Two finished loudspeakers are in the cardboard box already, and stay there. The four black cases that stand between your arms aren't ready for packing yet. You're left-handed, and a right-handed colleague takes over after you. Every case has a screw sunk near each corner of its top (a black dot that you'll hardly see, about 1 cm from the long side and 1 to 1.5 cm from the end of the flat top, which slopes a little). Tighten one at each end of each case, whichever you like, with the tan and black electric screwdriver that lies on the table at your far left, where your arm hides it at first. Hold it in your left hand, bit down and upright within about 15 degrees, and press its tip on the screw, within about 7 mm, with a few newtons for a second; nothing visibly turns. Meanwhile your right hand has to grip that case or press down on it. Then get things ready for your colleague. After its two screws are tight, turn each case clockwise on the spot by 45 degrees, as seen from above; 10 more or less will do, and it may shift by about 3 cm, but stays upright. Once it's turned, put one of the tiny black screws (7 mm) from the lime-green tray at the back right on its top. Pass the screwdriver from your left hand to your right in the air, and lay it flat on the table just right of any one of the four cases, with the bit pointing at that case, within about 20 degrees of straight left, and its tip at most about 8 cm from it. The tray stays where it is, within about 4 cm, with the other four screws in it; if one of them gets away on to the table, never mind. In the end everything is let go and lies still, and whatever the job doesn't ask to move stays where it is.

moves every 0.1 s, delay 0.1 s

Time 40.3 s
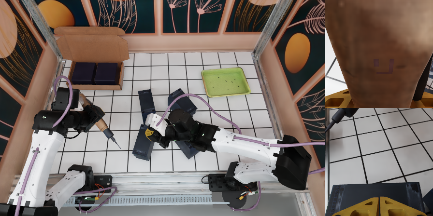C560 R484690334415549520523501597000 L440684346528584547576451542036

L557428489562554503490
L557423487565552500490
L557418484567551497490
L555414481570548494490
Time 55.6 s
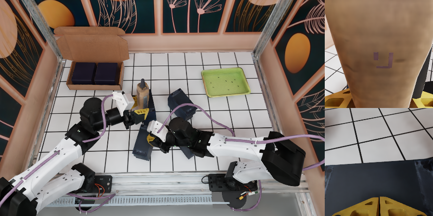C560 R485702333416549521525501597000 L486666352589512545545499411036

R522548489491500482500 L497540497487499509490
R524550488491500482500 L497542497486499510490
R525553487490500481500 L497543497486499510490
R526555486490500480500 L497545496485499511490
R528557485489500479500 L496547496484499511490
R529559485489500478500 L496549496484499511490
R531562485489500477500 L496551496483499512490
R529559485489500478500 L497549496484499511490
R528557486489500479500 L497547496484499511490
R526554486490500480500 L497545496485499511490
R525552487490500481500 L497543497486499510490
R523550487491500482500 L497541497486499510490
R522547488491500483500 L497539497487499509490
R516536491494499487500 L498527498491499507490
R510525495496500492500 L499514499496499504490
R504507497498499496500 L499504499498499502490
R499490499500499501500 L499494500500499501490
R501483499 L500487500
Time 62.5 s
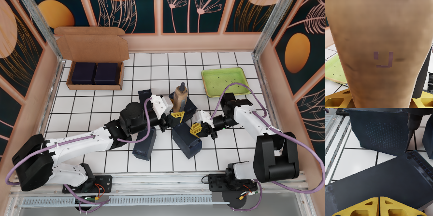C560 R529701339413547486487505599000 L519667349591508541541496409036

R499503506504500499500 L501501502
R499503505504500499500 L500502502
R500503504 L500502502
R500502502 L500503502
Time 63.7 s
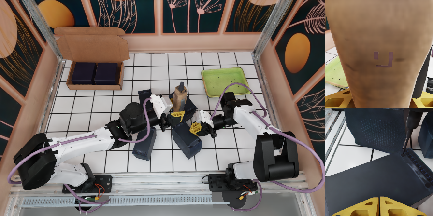C560 R529702341413548488487500599000 L519667349591505541541496409036

R502507499499500497500 L500504500
R505515498498500494500 L500507501
R506517497498500493500 L499521501497500505490
R507519497498499492500 L499532501495500509490
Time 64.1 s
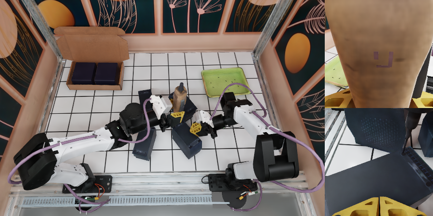C560 R530703341413549488487501599000 L519668349591506541541496409036

R508520496498499491500 L499540500493500512490
R508520496498499491500 L498550499491499515490
R508521496498499490500 L497552499490499515490
R509522495498499490500 L497554499490499516490
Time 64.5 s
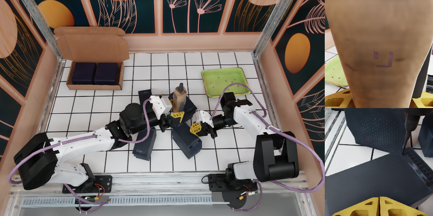C560 R530703341413549488487501599000 L519668349591505540541496409036

R509523495498499489500 L497557499489499517490
R510524495497499489500 L497560499488499518490
R510525495497499488500 L496562499488499519490
R511526495497499488500 L496565498487499520490
R510525495497499488500 L496562498488499519490
R510524495497499489500 L497559499489499518490
R509523495498499489500 L497556499489499517490
R509522496498499490500 L498554499490499517490
R508521496498499491500 L498551500490499516490
R508520496498499491500 L498549500491499515490
R505515497498499494500 L499533500494499510490
R503510498499499496500 L501517501497499506490
R501504499499499499500 L501506501499499503490
R499498499500499501500 L501495501500499501490
L501487501
R499499499 L501479501
L504473496
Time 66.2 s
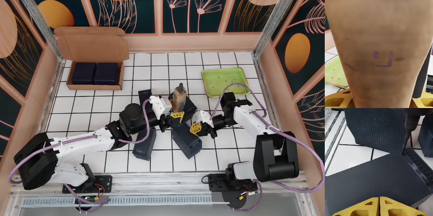C560 R530703341413549488487501599000 L519668349591505540540496409036

L506467491
L510468481
L515471471
L521476464
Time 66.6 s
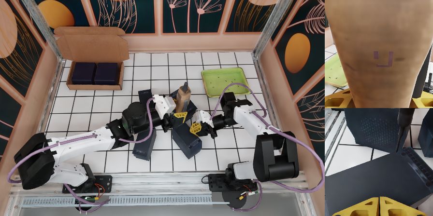C560 R530703341413549488487501599000 L522665346592508539539496408036

L524478463502497498490
L524479472502495498490
L524482481501494498490
L519491492501493499490
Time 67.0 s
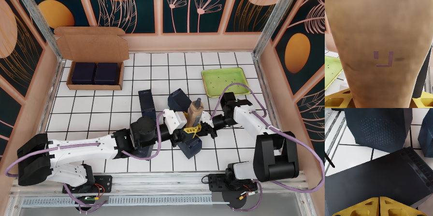C560 R530703341413548488487501599000 L530663332594507535535497406036

L513497497501493499490
L507498500501494498490
L503495501501495496490
L502495501501496496490
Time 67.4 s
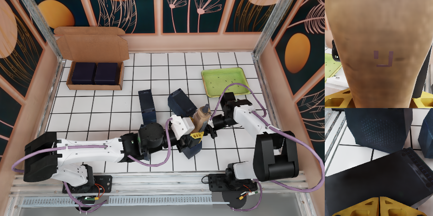C560 R529703341413548488487500599000 L534666329592509537538498407036

L501498501501496497490
L500500500501497498490
hold
hold
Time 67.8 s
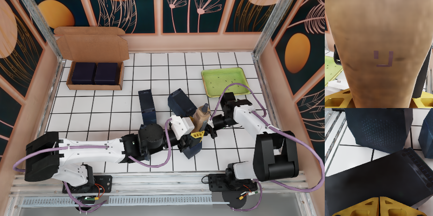C560 R529703341413548488487501599000 L534665330592506539539498408036

hold
hold
hold
hold
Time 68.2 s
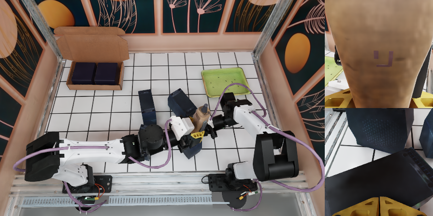C560 R529703340413548488487502599000 L534665329592506539540498408036

hold
hold
hold
hold
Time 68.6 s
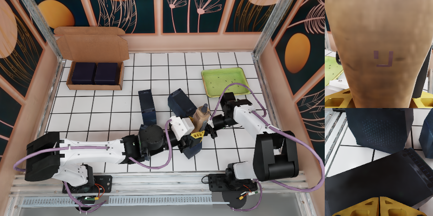C560 R529702341413548488487501599000 L534665330591505541541498409036

hold
L500498497
L500497495
L500499494
L499500496
L498500498
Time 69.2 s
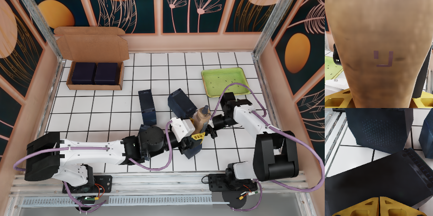C560 R529702341413548488487501599000 L535665328591505540540498408036

L498500500
L498499501
L498498500
L498499500
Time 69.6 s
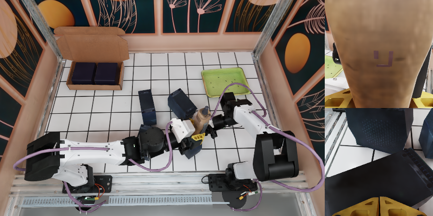C560 R529702341413548488487501599000 L535665328591506540541498409036

L498499500
L498498500
L498498500
L498498500
L498498500
L499498500
L499498500
L499498500
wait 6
R503507500500500497500 L498500500
R506515499499500494500 L498502501
R507517498499500493500 L498516501498500505490
R507519497498500491500 L499529501497500510490
R507520497498500491500 L498538500497500513490
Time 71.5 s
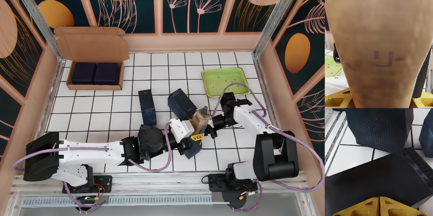C560 R530703341413548488487501599000 L534666328591506541541498409036

R508521496498500491500 L498548500496500517490
R509522497498500490500 L497550500496500518490
R509523496498500490500 L497552500496500518490
R509524496498499489500 L497555500496500519490
R510525495498499489500 L496558500495500520490
R510525495498499488500 L496560500495500521490
R511526495497500488500 L496563500495500522490
R510525495498500488500 L496560500495500521490
R510524496498500489500 L496557500495500520490
R509523496498499489500 L497554500495500519490
R509522496498500490500 L497552500496500518490
R508521496498500490500 L498549500496500517490
R508520497498500491500 L498547501496500516490
R505516497499500493500 L499531501497500511490
R503511498499500496500 L500515501499500505490
R501500499500500499500 L501504500499500503490
R500489500500500501500 L501492501500500500490
R499482502 L501485502
R499475502 L501478502
R499476512 L501473510
R499479521496500501500 L502468518
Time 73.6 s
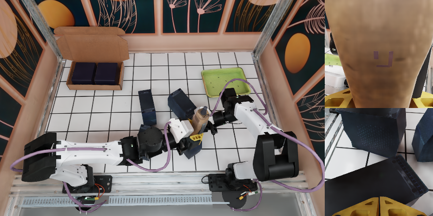C560 R529697344413549490487498599000 L533665328591508541541498409036

R498487541495500500500 L499471536501499497490
R498496556494500500500 L496478548501500497490
R499502564495500500500 L495486560501501497490
R499505565496500501500 L496492566501502497490
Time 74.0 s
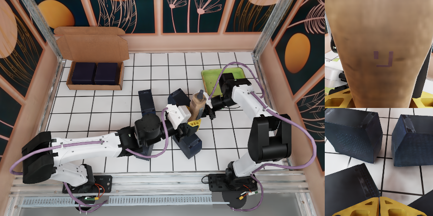C560 R528692361413549489487498599000 L530659341589505546546497411036

R500508550496499500500 L502498562501504497490
R500510537496499500500 L506503556502506497490
R501511516495499500500 L510503540502508497490
R502511504495500500500 L511498529503508496490
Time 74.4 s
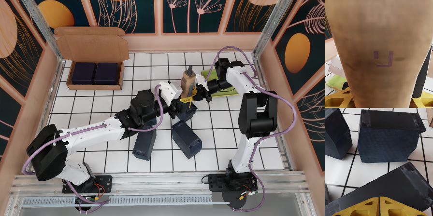C560 R527694380413548490486497599000 L525662363586507550550496414036

R503509497494500500500 L512491515504508494490
R503507496495500500500 L513487507504507494490
R503507496495500500500 L512486503504506494490
R503507496495500500500 L511487503504505495490
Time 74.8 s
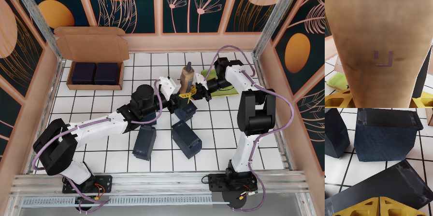C560 R527695381413548489486497599000 L525664367588506547548496412036

R502507496495500500500 L510489504503504496490
R502506496495500500500 L510491505503503497490
R502505497495500500500 L510493506502503497490
R501503497497500500500 L509493506502503497490
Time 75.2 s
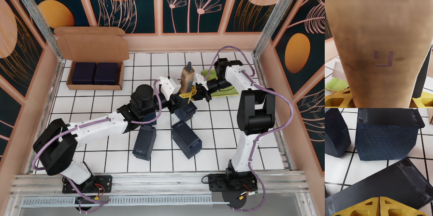C560 R527696380413548488486499599000 L526663367589504546546496411036

R501501498 L507494505502502497490
L504495503
L502496502
L501497501
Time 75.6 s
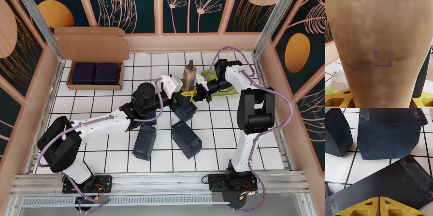C560 R528697380413548487486501599000 L528662368590502544544496410036

hold
hold
L500503501
L500503500
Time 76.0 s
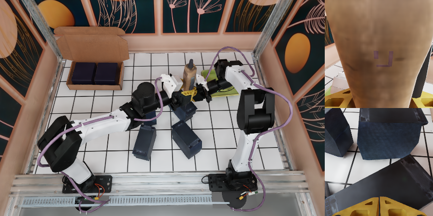C560 R528697380413548487486501599000 L528661368590500544544497410036

R500501501 L502505501
R501503501 L505506501
R502507502500499501500 L507511502
R502511502 L509514502
R502514502499498501500 L507512501
R501515501 L504509500
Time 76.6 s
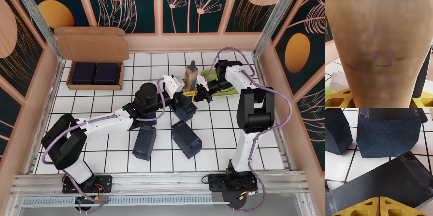C560 R528699380413548487485501599000 L530665370590502544544496410036

R500512500 L502503498
R500508500 L501500497
R499506500 L500501496
R499506500 L500503496
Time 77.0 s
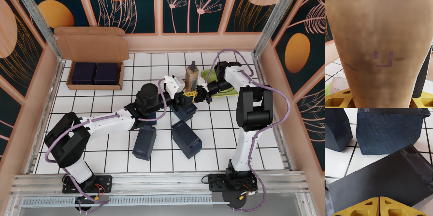C560 R529701381413548486484501599000 L531665370590501544544496410036

R499506500 L500505496
R499506500 L500506497
R499506500 L499506499
R499505500 L498507500
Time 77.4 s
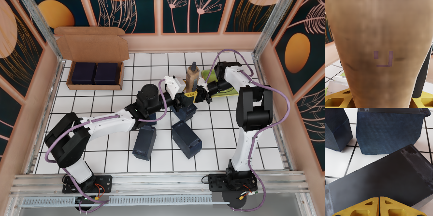C560 R529701381413548486484501599000 L531665369590500543543497410036

R499503500 L497506500
L498505500
L499502500
R499499502
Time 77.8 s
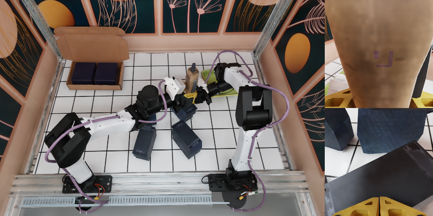C560 R529703380414548485484503599000 L531667369590501544544496410036

hold
hold
hold
hold
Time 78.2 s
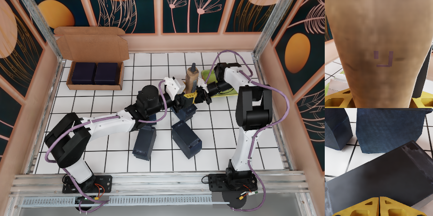C560 R529703380413548485484502599000 L531667369590501544544496410036

hold
R502508499499499497500 L499503500
R505517498499498494500 L499506499
R506521498499498492500 L499520499497500505490
R508523497498498491500 L499533500494500508490
R508524497498498490500 L499541500491500511490
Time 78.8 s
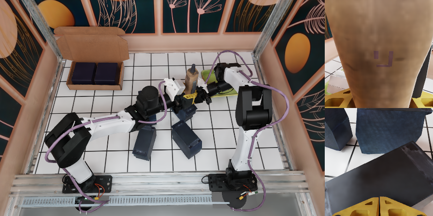C560 R528703381413547485484501599000 L531668369590502544544496410036

R509525497498498490500 L499551499489500513490
R509527496497498489500 L499554499489500514490
R509528496497498489500 L498556499488500515490
R510529496497498488500 L498559499487500516490
R510530496497498487500 L498562498487500517490
R511531496497498487500 L498565498486500517490
R511532496497498487500 L497567498486500518490
R511531496497498487500 L498564498486500517490
R510529496497498488500 L498561498487500516490
R510528496497498489500 L498558499487500516490
R509527496497498489500 L498555499488500515490
R509526496497498490500 L499553499489500514490
R508524497497499490500 L499550499489500513490
R506519497498499492500 L500533500493500509490
R504513498498499495500 L500516500497500504490
R502506499499500497500 L500504500499500502490
R500498500499500500500 L500491500500500500490
L500483501
L500475501
L495469507
L489464512
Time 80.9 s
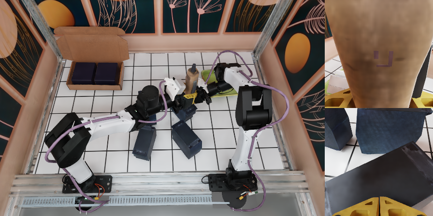C560 R528703381413547485483501599000 L531668369590503544544496410036

L480464522
L472466532503501497490
L470470538503502497490
L473474538503503497490
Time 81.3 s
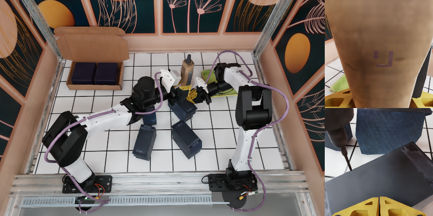C560 R528703381413547485483501599000 L525665379588505547547495412036

L483481529502505498490
L492491522501507499490
L500505512500507500490
L503512506499506501490
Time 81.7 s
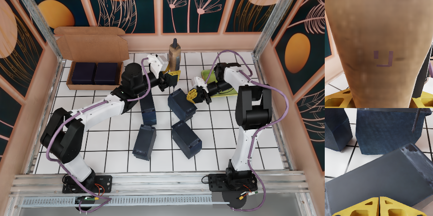C560 R528702381413547485483501599000 L516659390587501549549496413036

L504510501500505500490
L502505500501504499490
L501502501501504499490
L501504501500503499490
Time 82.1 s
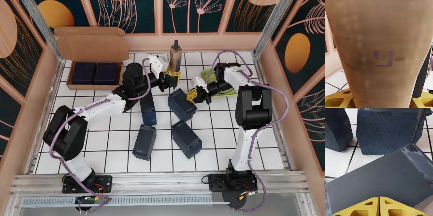C560 R528702381413547485483502599000 L517661390589501546546496411036

L501507502
L501507502
L501508502
L500508502
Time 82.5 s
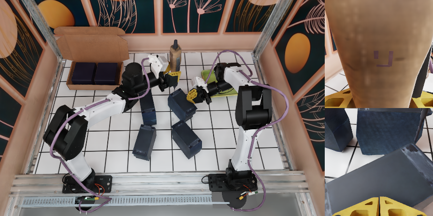C560 R528702381413547485483502599000 L517661390589500545545496411036

L500505501
hold
hold
hold
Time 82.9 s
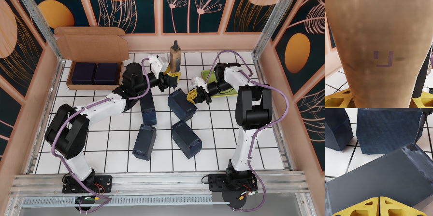C560 R528703381413547484483502599000 L517663391590501544544495410036

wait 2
L498501500
L495501501
L493504502
L491506502
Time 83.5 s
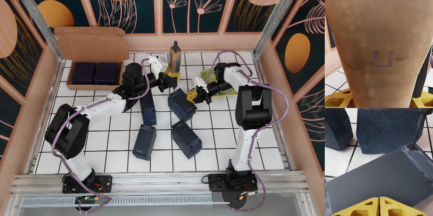C560 R528703380413547484483502599000 L516663390590501544544495410036

L493506501
L496505500
hold
hold
